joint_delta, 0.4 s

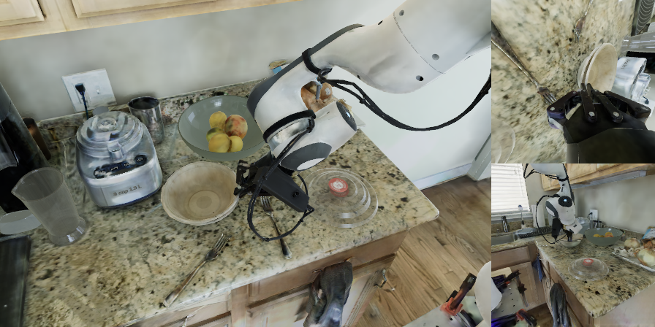R joints -26 27 49 -130 94 176 -45, 547 211 80, 37 50 -79, 44 65 62, 10. Camera 19 450 741, 65 -31 -69, -43 -90 0

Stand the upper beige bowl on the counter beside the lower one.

R500500501500500500500506
